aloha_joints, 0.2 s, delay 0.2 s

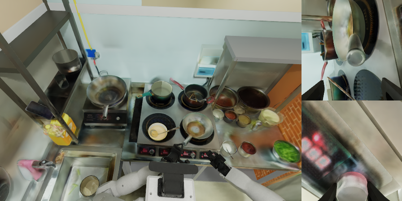R joints 12 -83 28 118 -40 -28 -17, 468 -407 -43, 71 0 -70, 53 -65 54, 35. L joints 17 25 -55 -133 -72 34 54, 426 -111 155, 74 -54 -39, -38 14 -91, 65. Camera -42 76 1209, 64 3 -77, 7 -100 2
[0.294, 0.431, -0.955, -2.316, -1.258, 0.598, 0.939, 0.73, 0.216, -1.452, 0.494, 2.064, -0.703, -0.489, -0.301, 0.39]

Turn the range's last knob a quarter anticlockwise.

[0.274, 0.416, -0.937, -2.315, -1.282, 0.580, 0.957, 0.74, 0.130, -1.468, 0.590, 2.065, -0.182, -0.564, -0.045, 0.00]
